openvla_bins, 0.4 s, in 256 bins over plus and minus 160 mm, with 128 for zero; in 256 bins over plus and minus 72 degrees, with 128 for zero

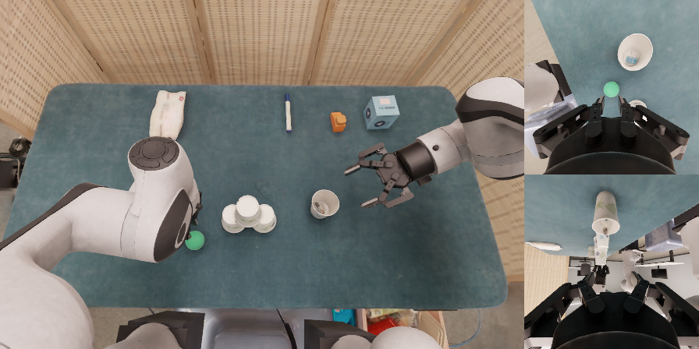R 214 30 662, -87 44 22, 36 87 -33, 72. L -175 127 704, -7 49 87, 32 -82 48, 29. Camera 835, 2 -36 -93

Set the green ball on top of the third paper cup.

128 128 128 128 128 128 216 124 149 166 128 128 128 217
